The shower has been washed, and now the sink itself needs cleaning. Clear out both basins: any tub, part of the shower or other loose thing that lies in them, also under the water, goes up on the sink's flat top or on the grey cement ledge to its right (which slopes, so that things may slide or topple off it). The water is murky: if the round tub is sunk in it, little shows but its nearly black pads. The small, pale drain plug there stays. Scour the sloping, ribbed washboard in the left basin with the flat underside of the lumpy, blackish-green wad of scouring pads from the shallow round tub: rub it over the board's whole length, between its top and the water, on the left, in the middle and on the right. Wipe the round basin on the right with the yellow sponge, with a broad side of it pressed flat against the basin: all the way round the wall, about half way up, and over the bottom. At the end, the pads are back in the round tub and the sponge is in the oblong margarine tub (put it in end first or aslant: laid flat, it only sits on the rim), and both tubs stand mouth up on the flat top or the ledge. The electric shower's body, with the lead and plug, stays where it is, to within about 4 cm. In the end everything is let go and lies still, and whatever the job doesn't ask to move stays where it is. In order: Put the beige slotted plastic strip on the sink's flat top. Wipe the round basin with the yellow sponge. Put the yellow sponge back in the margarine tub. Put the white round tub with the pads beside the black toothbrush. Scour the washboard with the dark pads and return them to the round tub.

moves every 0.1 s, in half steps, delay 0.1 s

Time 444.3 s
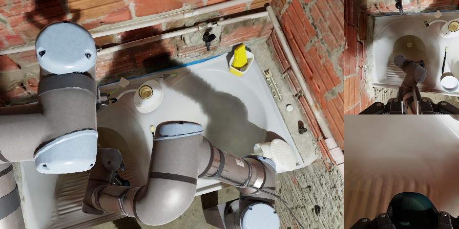C571 R449816274544584469543449425056 L444659304474597501592524531020

R487528540
R487528540
R488526536
R488526536
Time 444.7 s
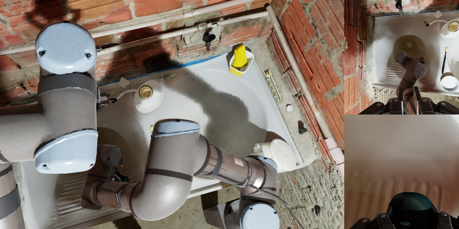C571 R448819279544584469543449425056 L444659304474597501592524531020

R488526536
R488526538
R488528538
R487528540
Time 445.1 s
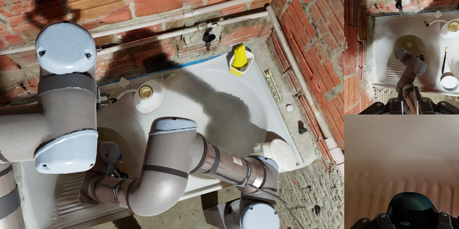C571 R446822283544584469543449425056 L444659304474597501592524531020

R485528539
R485528539
R488526536
R488526536
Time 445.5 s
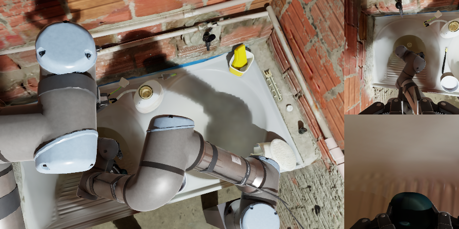C571 R444825288544584469543449425056 L444659304474597501592524531020

R488526536
R488526538
R488528538
R485528539
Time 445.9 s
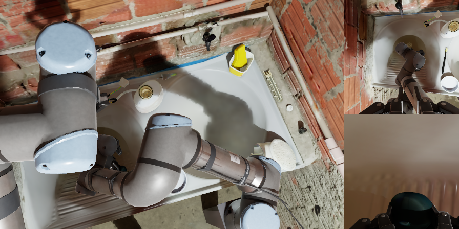C571 R443828291544584469543449425056 L444659304474597501592524531020

R485528539
R485528539
R488526536
R488526536
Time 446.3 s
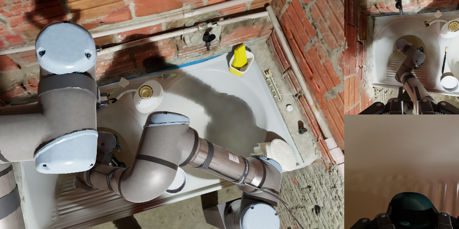C571 R440831296544584469543449425056 L444659304474597501592524531020

R488526536
R488526538
R488528538
R487528540
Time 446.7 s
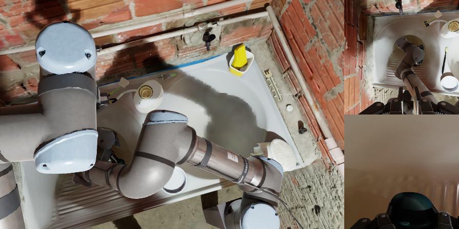C571 R439834300544584469543449425056 L444659304474597501592524531020

R487528540
R487530540
R488526536
R488526536
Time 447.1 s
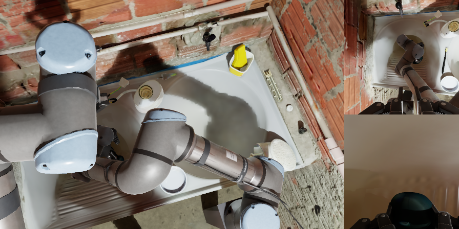C571 R437838305544584469543449425056 L444659304474597501592524531020

R488526536
R488526538
R488528538
R488528538
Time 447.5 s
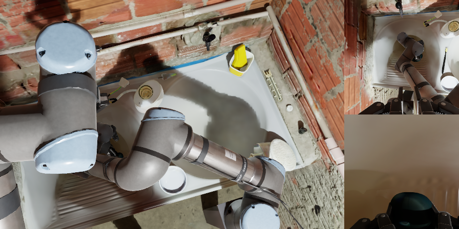C571 R435840309544584469543449425056 L444659304474597501592524531020

R488526538
R488526536
R489524532
R491520526
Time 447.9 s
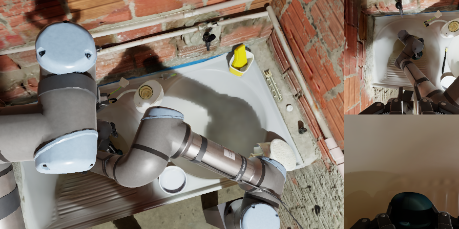C571 R434844313544584469543449425056 L444659304474597501592524531020

R498504524
R502488523
R506474522
R510464525
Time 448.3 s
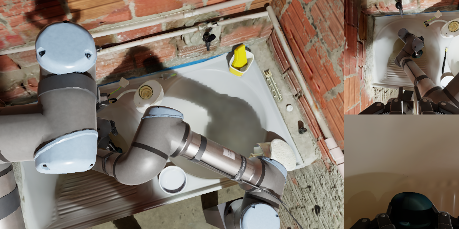C571 R433844315544584469543449425056 L444659304474597501592524531020

R508456525
R508454525
R507466519
R505476514
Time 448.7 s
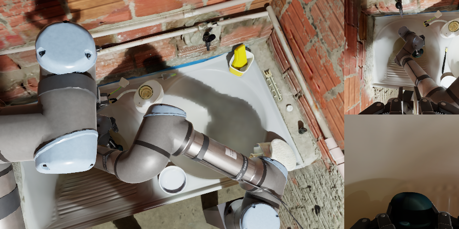C571 R434840318544584468543449425056 L444659304474597501592524531020

R502484509
R500490506
R501492504
R499494504
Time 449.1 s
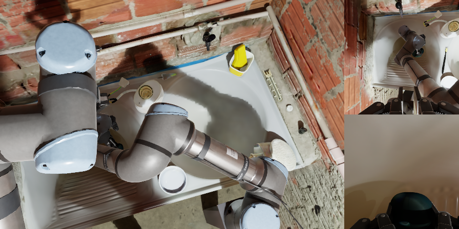C571 R435838319544584468543449425056 L444659304474597501592524531020

R499494504
R499496502
hold
hold
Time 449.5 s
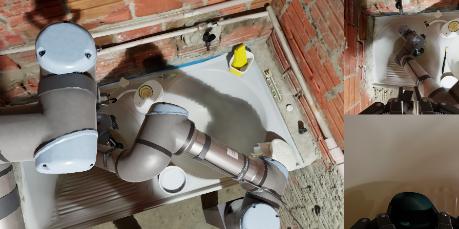C571 R435838319544584469543449425056 L444659304474597501592524531020

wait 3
R501494496
R507470483506498502490
R517436467510494503490
R531398446517490505490
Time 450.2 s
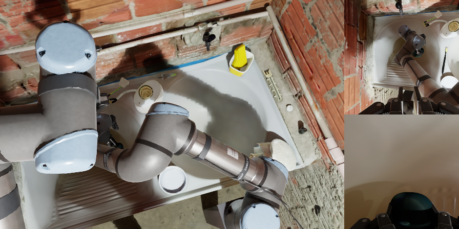C571 R435836319544584470544450425056 L444659304474597501592524531020

R551364429523486506490
R576340413528484510490
R601328405530482510490
R624330401532482513490
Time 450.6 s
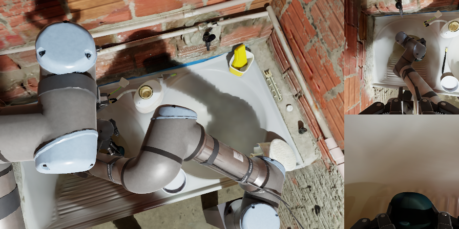C571 R442819310543588481550459423056 L444659304474597501592524531020

R642342406533482515490
R650362414531484515490
R648388429529484516490
R632414443523488515490
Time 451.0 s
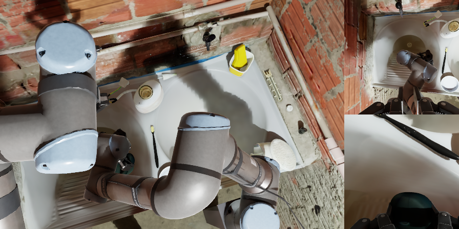C571 R458800299539592496557473423056 L444659304474597501592524531020

R602442460518490511490
R569464475511494507490
R541482486507496504490
R521492493
